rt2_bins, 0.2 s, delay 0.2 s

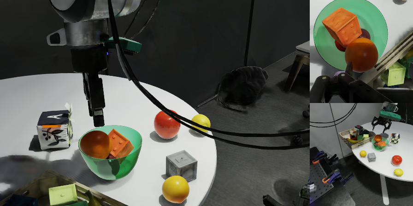R 656 -35 159, -17 16 -97, -67 70 23, 88. Camera 197 559 576, 42 -79 -45, -88 -47 0

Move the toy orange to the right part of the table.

0 131 126 126 129 128 131 0
